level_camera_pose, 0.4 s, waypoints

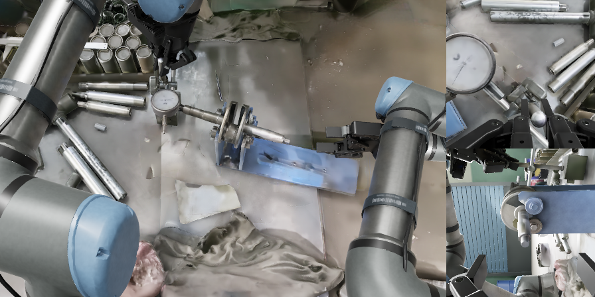R 208 855 300, -100 1 4, 1 100 0, 88. L -120 832 452, -30 91 -29, -70 1 72, 15. Camera 1048, 1 95 31, 100 -1 0
R552714325400501504501600500088 L470708363470591471430501572015

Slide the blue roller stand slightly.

L470708367470591471431500572000
